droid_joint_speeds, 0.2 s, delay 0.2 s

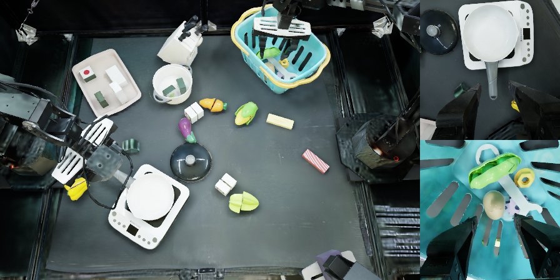R joints -51 13 14 8 65 43, 269 -197 84, -9 8 -99, -11 -99 -7, 49. L joints -14 -27 44 -8 54 22, -80 217 156, -19 -29 -94, -84 54 0, 39. Camera -267 -10 806, 36 0 -93, -2 -100 -1

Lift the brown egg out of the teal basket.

[0.02, 0.07, 0.28, 0.03, -0.49, 0.07, 0.18, 0.00, 0.00, 0.00, 0.00, 0.00, 0.00, 0.34]
